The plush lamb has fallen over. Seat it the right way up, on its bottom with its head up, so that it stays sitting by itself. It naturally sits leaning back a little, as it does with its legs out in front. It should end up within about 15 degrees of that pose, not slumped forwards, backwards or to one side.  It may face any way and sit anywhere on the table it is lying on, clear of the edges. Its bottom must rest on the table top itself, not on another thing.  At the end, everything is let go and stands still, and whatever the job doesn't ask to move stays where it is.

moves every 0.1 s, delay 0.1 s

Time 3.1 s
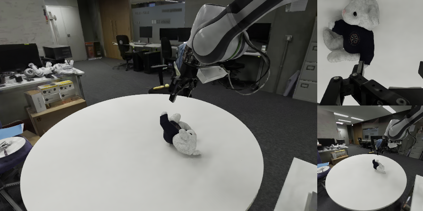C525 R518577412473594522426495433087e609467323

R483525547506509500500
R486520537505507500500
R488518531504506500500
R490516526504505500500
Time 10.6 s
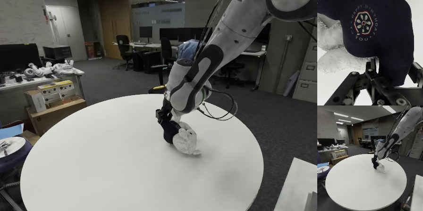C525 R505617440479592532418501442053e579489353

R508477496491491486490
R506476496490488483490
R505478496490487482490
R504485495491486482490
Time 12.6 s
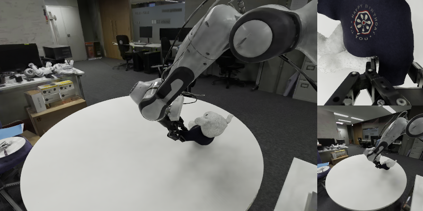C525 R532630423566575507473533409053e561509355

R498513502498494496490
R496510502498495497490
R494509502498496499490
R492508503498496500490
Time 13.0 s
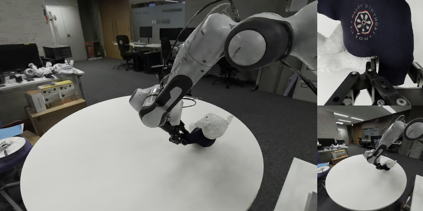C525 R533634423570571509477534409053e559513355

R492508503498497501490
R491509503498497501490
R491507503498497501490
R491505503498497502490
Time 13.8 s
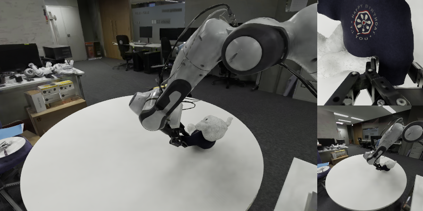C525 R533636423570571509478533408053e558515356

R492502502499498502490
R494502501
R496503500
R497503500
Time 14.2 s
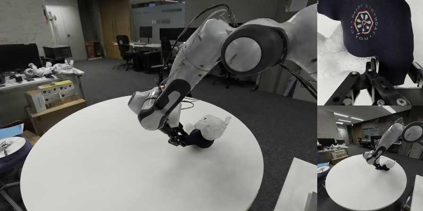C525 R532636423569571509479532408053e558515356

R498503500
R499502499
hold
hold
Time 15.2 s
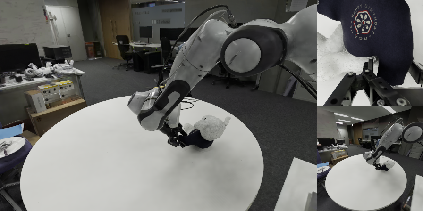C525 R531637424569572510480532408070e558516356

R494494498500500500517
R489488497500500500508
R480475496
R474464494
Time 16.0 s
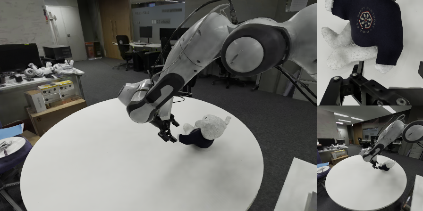C525 R520623423568572512480534408087e556514353

R493457493497502499500
R498473494497502499500
R502487494
R504495494
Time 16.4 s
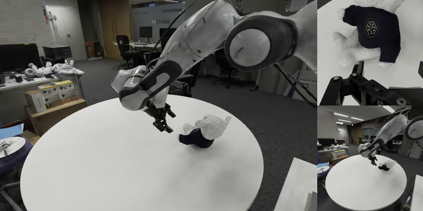C525 R517613423568572511480533408087e557512351

R504497494
R504497494
R503497496
R501498497
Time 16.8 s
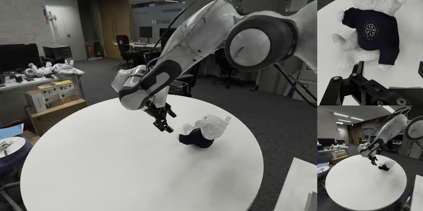C525 R518612422569572510479532408087e557511351

R500498499
hold
hold
hold
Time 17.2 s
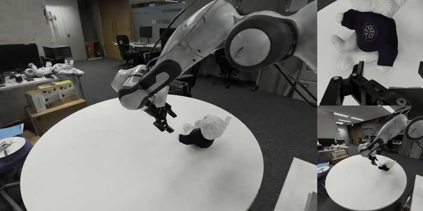C525 R518612422569571509479532407087e557511351

hold
hold
hold
hold
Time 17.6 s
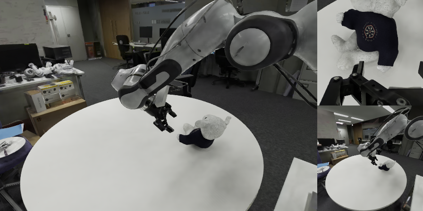C525 R518612422569572509479532408087e557511351

hold
hold
hold
hold
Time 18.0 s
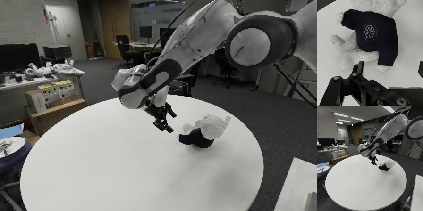C525 R518612422569572509479532407087e557511351

hold
hold
hold
hold
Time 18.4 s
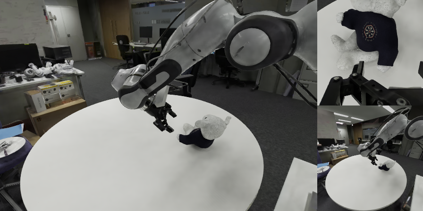C525 R518612422569572509479532407087e557511351

hold
hold
hold
hold
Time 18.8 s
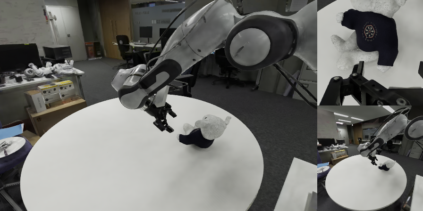C525 R518612422569572509479532407087e557511351

done
